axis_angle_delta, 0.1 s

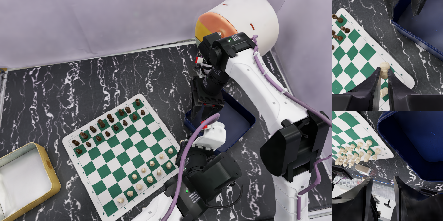R 379 -143 130, -14 34 -93, -16 -93 -32, 32. L 293 -85 136, 85 -13 -51, -32 -90 -30, 10. Camera 144 2 754, 39 -7 -92, -18 -98 0

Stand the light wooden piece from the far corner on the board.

right position: 4.3 -5.0 -1.1; rotation: -0.42 -0.75 0.52 24.3; gripper: 2.3
left position: -3.1 7.3 -0.7; rotation: -0.39 0.85 0.36 19.2; gripper: 0.0
